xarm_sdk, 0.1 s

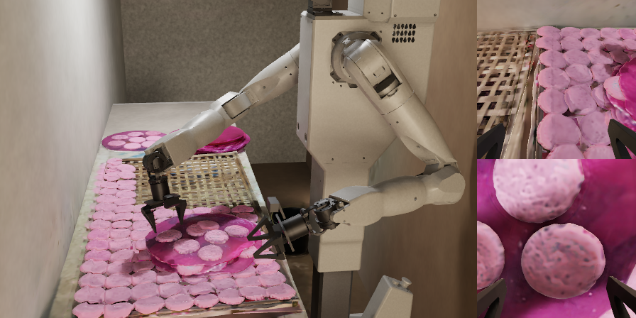R 595 137 83, -17 21 -96, 92 38 -8, 88. L 361 474 179, 92 4 -38, 4 -100 0, 89. Camera 547 1796 909, -10 -93 -34, -99 11 0
right.set_servo_cartesian([594.8, 137.3, 82.9, -175.2, -14.8, 111.3])
right.set_gripper_position(835)
left.set_servo_cartesian([361.1, 474.1, 178.6, -179.8, -67.6, 2.1])
left.set_gripper_position(842)

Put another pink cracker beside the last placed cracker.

right.set_servo_cartesian([593.9, 145.8, 81.7, -175.1, -15.2, 111.3])
right.set_gripper_position(850)
left.set_servo_cartesian([361.0, 474.2, 178.6, -179.8, -67.6, 2.1])
